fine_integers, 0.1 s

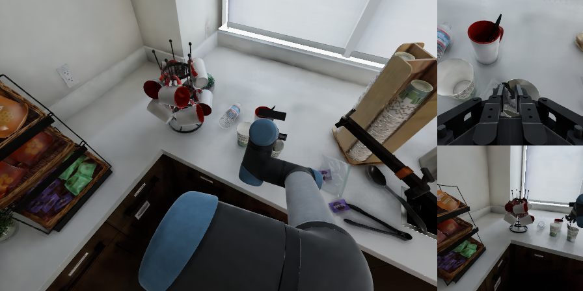R 508 -441 186, 36 -56 -74, -77 -63 10, 16. Camera 147 4 817, 52 -30 -80, -49 -87 0
50815,-44082,18645,23813,-10814,8449,1561

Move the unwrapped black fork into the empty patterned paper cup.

50954,-45075,17678,24209,-10417,8516,1550
